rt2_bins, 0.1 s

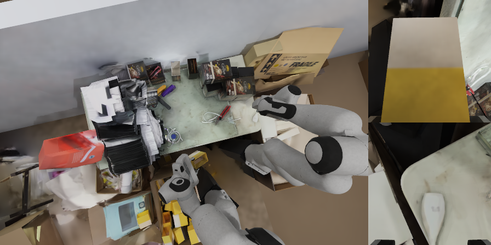R 169 -439 100, -12 23 -97, 90 44 0, 58. L 285 112 152, -13 -77 -62, 88 -38 29, 57. Camera 448 41 1137, 6 -7 -100, -74 -68 1

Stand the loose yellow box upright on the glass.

0 128 128 128 128 128 128 61 130 121 129 125 132 129 76
